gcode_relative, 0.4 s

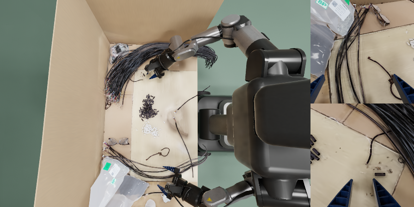R 435 -294 50, 55 33 -77, 51 -86 -1, 30. L 347 304 130, 79 -24 -57, -28 -96 1, 101. Camera 405 -11 1096, -1 -10 -100, -100 -2 1

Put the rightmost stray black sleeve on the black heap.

T1 G91 G1 X3.2 Y-20.7 Z-6.4 A-0.1 B0.0 C-1.1 S30.3
